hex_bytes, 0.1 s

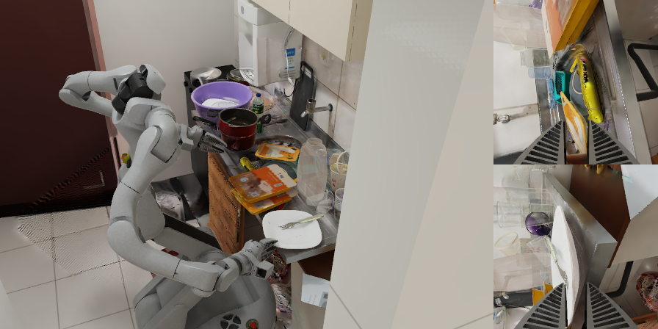R 96 1200 1232, 55 34 76, -22 94 -26, 24. L -110 1121 1772, 89 44 10, -44 90 -1, 28. Camera 1234, 0 56 83, 100 0 0

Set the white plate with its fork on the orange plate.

80480281E7BC7FC806C88800800800800800800C18
